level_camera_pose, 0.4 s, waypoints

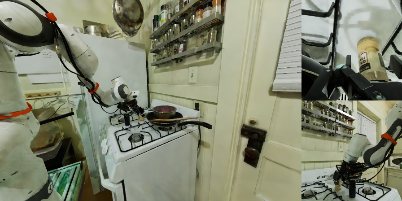R -96 276 754, 39 87 32, -63 0 77, 65. Camera 327, -1 21 98, 100 5 0
R476569439539587532437500577065

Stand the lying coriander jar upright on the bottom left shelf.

R471549435539587532437500577065
